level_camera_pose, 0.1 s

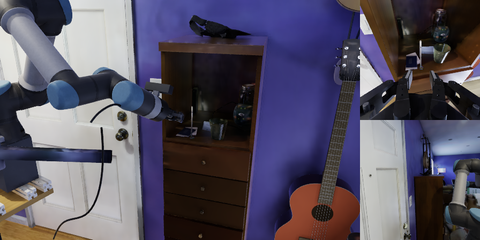R -19 348 970, 44 50 75, 86 0 -51, 36. Camera 493, 0 35 94, 100 0 0
R495587492544550575586500449036

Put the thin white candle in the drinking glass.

R497591493543550575587499451036
